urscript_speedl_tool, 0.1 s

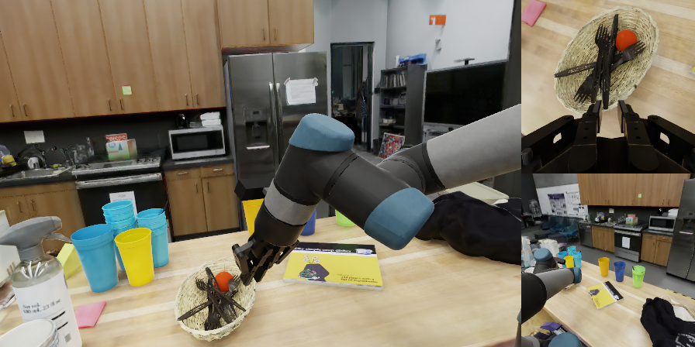R -36 302 469, -41 87 27, 78 18 60, 20. Camera 433, -2 25 97, 100 8 0

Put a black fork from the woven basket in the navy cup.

speedl(in_tool([0.004, 0.020, -0.004, 0.02, 0.01, 0.04]), a=5)
rq_move(195)
